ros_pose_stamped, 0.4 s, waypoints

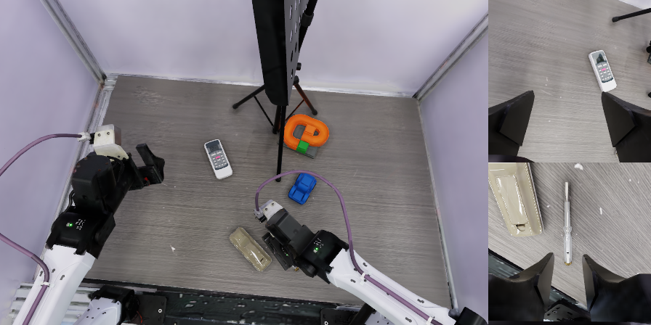R 170 -105 67, 24 22 -94, 68 -74 0, 37. L 335 270 217, 88 -3 -48, 11 -96 26, 87. Camera 61 6 892, 40 2 -92, 7 -100 1
right_pose: {position: {x: 0.1696, y: -0.1050, z: 0.0668}, orientation: {x: -0.919, y: -0.358, z: -0.156, w: 0.059}}
right_gripper: {position: 0.0367}
left_pose: {position: {x: 0.3346, y: 0.2695, z: 0.2173}, orientation: {x: 0.854, y: 0.111, z: 0.502, w: 0.085}}
left_gripper: {position: 0.0872}

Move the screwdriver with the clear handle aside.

right_pose: {position: {x: 0.1643, y: -0.1078, z: 0.0170}, orientation: {x: -0.917, y: -0.363, z: -0.155, w: 0.059}}
right_gripper: {position: 0.0363}
left_pose: {position: {x: 0.3346, y: 0.2695, z: 0.2174}, orientation: {x: 0.853, y: 0.111, z: 0.502, w: 0.085}}
